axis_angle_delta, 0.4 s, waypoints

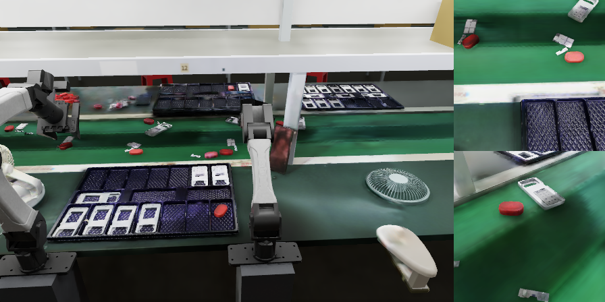R 648 -413 53, 69 -60 -40, -67 -74 -4, 62. L 338 302 217, 74 -3 -67, -3 -100 1, 73. Camera -635 -169 677, 88 -5 -48, -6 -100 0

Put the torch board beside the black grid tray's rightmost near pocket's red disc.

right position: 2.3 -2.3 -1.2; rotation: -0.13 0.44 0.89 0.6; gripper: 6.3
left position: 0.0 0.0 -0.1; rotation: -0.06 1.00 -0.06 0.1
